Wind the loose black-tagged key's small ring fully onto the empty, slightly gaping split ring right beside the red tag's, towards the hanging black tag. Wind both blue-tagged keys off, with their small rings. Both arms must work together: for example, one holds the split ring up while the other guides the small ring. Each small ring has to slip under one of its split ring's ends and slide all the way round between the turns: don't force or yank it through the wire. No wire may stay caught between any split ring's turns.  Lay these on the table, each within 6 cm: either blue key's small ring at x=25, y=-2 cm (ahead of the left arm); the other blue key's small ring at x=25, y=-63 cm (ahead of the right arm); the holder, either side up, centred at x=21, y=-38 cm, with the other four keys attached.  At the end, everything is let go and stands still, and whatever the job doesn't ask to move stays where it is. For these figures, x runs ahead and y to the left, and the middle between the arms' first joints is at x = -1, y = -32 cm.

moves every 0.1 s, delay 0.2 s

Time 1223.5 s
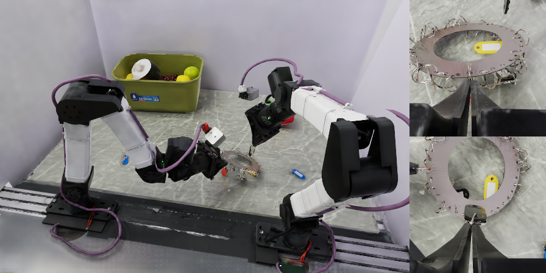C538 R533634420453577543571503571002 L516648416577519561562501421002

R473508494514476518498 L498502505500480499500
R475512502514476518498 L498502505500485500500
R476511504516476519498 L497503505500489501500
R480505506513481515498 L496503505500493501500
R482503507511486511498 L497504504500495502500
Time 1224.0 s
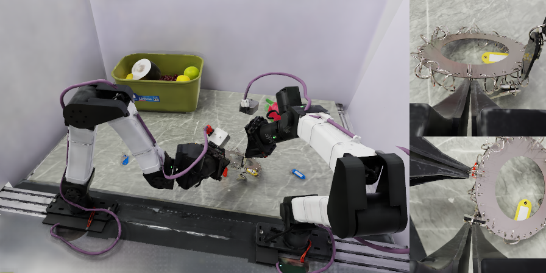C538 R526638411432561540553504585002 L517647416566516574575500434002

R483501508508490508498 L499503502500497501500
R485506506506493506498 L500504501499497502500
R488505504504494505498 L500503501
R489505504503495504498 L500503500
R490504504502496504498 L499503500
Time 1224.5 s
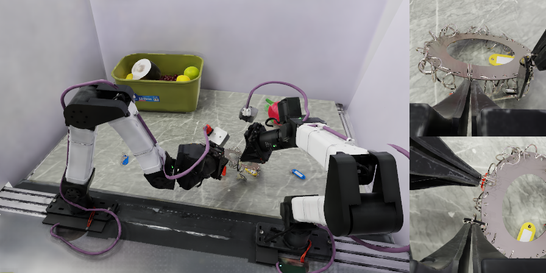C538 R523642412424553537544501590002 L516647417562516577578500437002

R489507503501496504498 L499503499
R490509502500496504498
R491508503500497504498
R492506503500497504498
R492504503500497504498
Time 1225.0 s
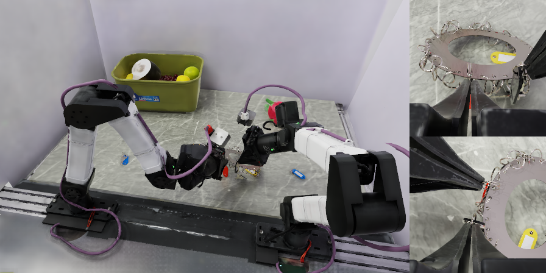C538 R522644412423552537542499591002 L516648417561517577578501438002

R492502503499497504498
R492502502499497504498
R492502502499497504498
R493502501499497504498
R493502501499497503498
